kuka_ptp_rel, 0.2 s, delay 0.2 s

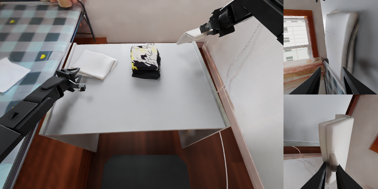R joints -68 33 59 -60 35 62 -5, 760 -281 218, 54 14 -83, 76 36 55, 17. L joints 16 -42 -30 70 -47 0 12, 636 349 75, 89 -32 -34, -31 12 -94, 39. Torso joints 60. Base. Camera 219 27 572, 50 0 -86, 0 -100 0

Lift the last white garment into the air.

R: PTP_REL {A1 -0.11, A2 0.14, A3 -0.33, A4 -0.55, A5 -0.14, A6 0.00, A7 0.00}
R: GRIP(0.0)
L: GRIP(39.7)
